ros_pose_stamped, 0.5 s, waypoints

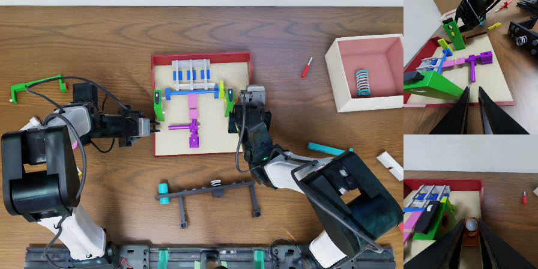R 397 -91 81, 90 4 -44, 4 -100 1, 23. L 328 145 67, 16 -88 -45, -97 -4 -26, 16. Camera 24 27 900, 32 0 -95, 0 -100 0
right_pose: {position: {x: 0.3975, y: -0.0912, z: 0.0813}, orientation: {x: -0.849, y: -0.021, z: -0.528, w: 0.008}}
right_gripper: {position: 0.0229}
left_pose: {position: {x: 0.3282, y: 0.1451, z: 0.0671}, orientation: {x: 0.568, y: -0.635, z: 0.447, w: 0.273}}
left_gripper: {position: 0.0161}

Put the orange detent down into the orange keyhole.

right_pose: {position: {x: 0.3956, y: -0.0913, z: 0.0803}, orientation: {x: -0.849, y: -0.021, z: -0.528, w: 0.005}}
right_gripper: {position: 0.0186}
left_pose: {position: {x: 0.3280, y: 0.1449, z: 0.0669}, orientation: {x: 0.568, y: -0.635, z: 0.447, w: 0.273}}
left_gripper: {position: 0.0163}
